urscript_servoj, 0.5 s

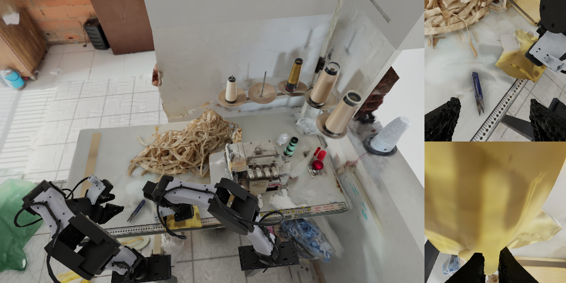R joints 61 115 84 -68 9 -35, 182 46 52, 5 -23 -97, 99 11 2, 12. L joints 48 86 66 -91 40 101, 199 290 172, 28 -65 -71, -75 -61 25, 70. Camera -111 -36 990, 54 -3 -84, -10 -99 -2
servoj([1.0656, 2.0103, 1.4575, -1.1902, 0.1538, -0.6110]) # right
rq_move(222) # right
servoj([0.8383, 1.5058, 1.1457, -1.5820, 0.7038, 1.7578]) # left
rq_move(66) # left

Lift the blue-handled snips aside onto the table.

servoj([0.9813, 2.0914, 1.5557, -1.2587, 0.1693, -0.6667]) # right
rq_move(255) # right
rq_move(65) # left
